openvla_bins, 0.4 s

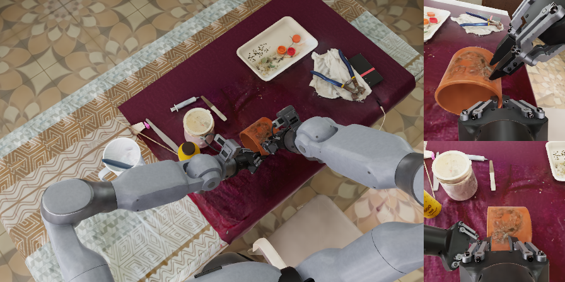R 172 2 1108, -26 3 97, 79 -57 22, 34. L 179 49 1161, 69 -12 71, 61 62 -49, 8. Camera 1158, 0 -37 -93

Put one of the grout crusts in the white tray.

127 128 131 128 128 128 95 128 128 128 128 128 128 0
